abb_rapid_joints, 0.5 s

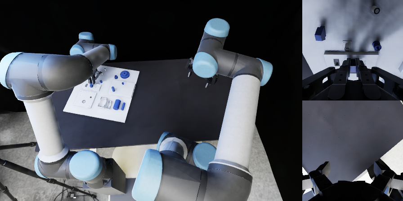R joints -205 -118 116 -88 -90 19, 323 -254 313, 0 0 -100, -69 -73 0, 85. L joints -188 -59 95 -102 -87 6, 545 325 42, -39 11 -92, -25 -97 -1, 11. Camera -166 -8 1007, 49 -3 -87, -6 -100 0
T_ROB_R: MoveAbsJ [-204.9,-117.7,115.8,-88.2,-90.3,18.5], vmax, fine, tool0;
T_ROB_R: g_MoveTo 84.8;
T_ROB_L: MoveAbsJ [-187.9,-59.4,94.8,-102.1,-86.6,6.2], vmax, fine, tool0;
T_ROB_L: g_MoveTo 11.1;

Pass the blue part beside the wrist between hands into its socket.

T_ROB_R: g_MoveTo 85.0;
T_ROB_L: g_MoveTo 25.9;
